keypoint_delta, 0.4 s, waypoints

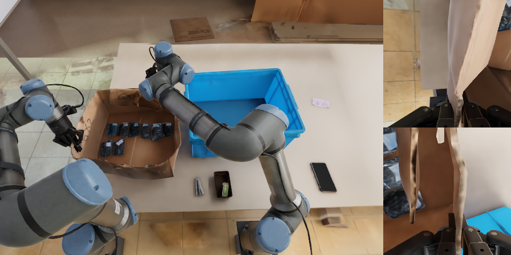R -98 873 734, 1 100 1, 24 -1 97, 6. L -476 854 427, 24 91 -34, 97 -20 16, 8. Camera 1081, 2 84 54, 100 -2 0

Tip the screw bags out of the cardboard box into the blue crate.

R497454498499499508496499496 L495458499490502497506498500
